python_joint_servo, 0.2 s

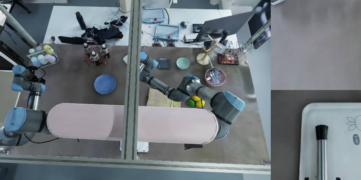R joints 43 -22 38 -53 112 23, 708 4 66, 21 18 -96, 65 -76 0, 50. L joints -93 -81 -92 -99 -135 0, 432 891 196, 5 3 -100, 3 -100 -3, 88. Camera -142 -28 1608, 35 2 -94, 3 -100 -1
right.servo_j([0.742, -0.381, 0.662, -0.930, 1.948, 0.404])
right.gripper.move(0.050)
left.servo_j([-1.630, -1.414, -1.603, -1.725, -2.352, -0.005])
left.gripper.move(0.088)

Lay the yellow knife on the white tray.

right.servo_j([0.738, -0.411, 0.715, -0.958, 1.946, 0.428])
